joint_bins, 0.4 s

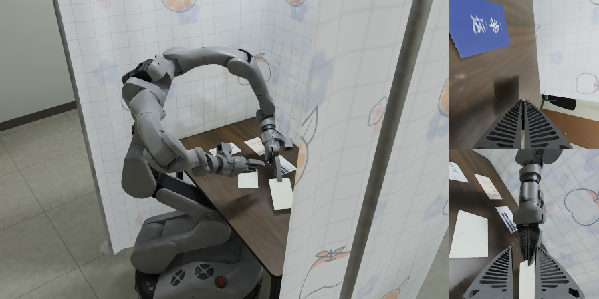R joints 55 -70 -175 -151 19 -20 -33, 425 -38 149, 66 60 -45, 66 -18 73, 45. L joints -37 -9 -167 -87 160 25 -71, 523 -33 84, 21 -87 -44, 13 -42 90, 1. Camera 433 -1490 1227, -9 82 -56, 99 10 0

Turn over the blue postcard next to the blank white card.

128 128 128 128 128 128 128 73 130 128 128 129 127 125 128 0
